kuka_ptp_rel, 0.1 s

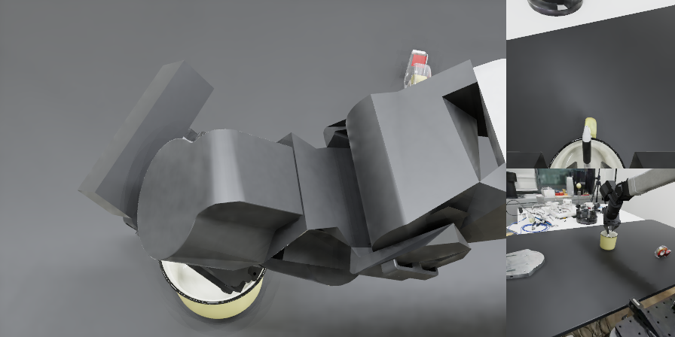R joints 10 139 114 -27 26 23, 580 45 102, 63 -34 -70, -41 -91 7, 26. Camera 526 211 557, 3 -45 -89, -100 -7 0

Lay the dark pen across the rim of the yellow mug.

PTP_REL {A1 -0.10, A2 0.62, A3 -0.08, A4 0.74, A5 -0.06, A6 -0.09}
GRIP(26.1)
